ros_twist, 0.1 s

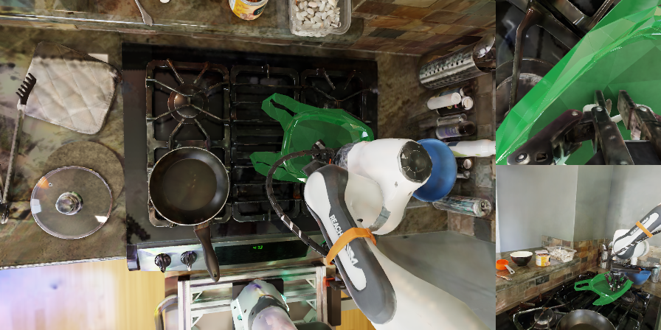R 450 -142 72, 0 0 -100, 79 62 0, 20. Camera 452 209 770, -1 -21 -98, 0 -98 21

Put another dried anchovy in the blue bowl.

twist: {linear: {x: 0.000, y: 0.000, z: 0.000}, angular: {x: 0.00, y: 0.00, z: 0.00}}
gripper: {position: 0.000}
